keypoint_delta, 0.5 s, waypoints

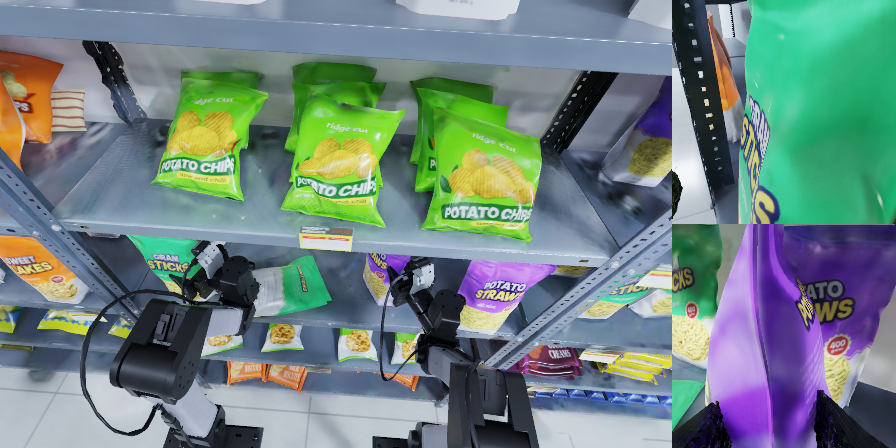R 174 671 451, -41 3 91, 91 -1 41, 40. L -348 674 447, -91 2 42, 42 5 91, 93. Camera 865, 2 75 66, 100 -3 0

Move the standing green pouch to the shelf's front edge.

R499501500539498517466498484 L495490511466490423539501585
